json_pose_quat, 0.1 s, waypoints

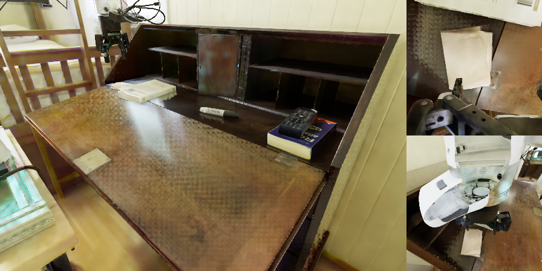R 498 249 120, 0 0 -100, -95 -31 0, 84. Camera 60 -659 287, 64 60 -48, 69 -72 1
{"arm": {"position": [0.498, 0.249, 0.120], "rotation": [0.002, 0.809, -0.588, -0.001], "gripper": 0.084}}

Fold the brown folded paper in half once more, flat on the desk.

{"done": true}
